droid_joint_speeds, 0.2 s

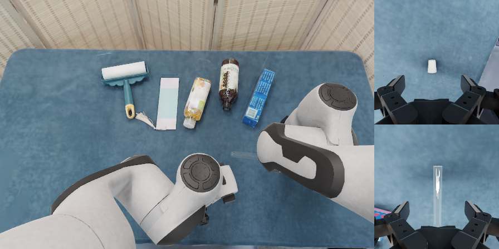R joints -2 9 -1 -142 1 151 45, 474 -277 96, 0 0 -100, -100 7 0, 85. L joints -7 4 -32 -152 5 156 -17, 322 -24 87, 0 0 -100, -95 -30 0, 85. Camera 222 -7 858, 39 2 -92, 4 -100 0

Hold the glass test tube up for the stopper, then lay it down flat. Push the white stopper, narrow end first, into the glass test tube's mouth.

[0.00, 0.00, 0.00, 0.00, 0.00, 0.00, 0.00, 0.00, 0.01, 0.00, -0.02, 0.00, 0.00, 0.00, 0.00, 0.00]
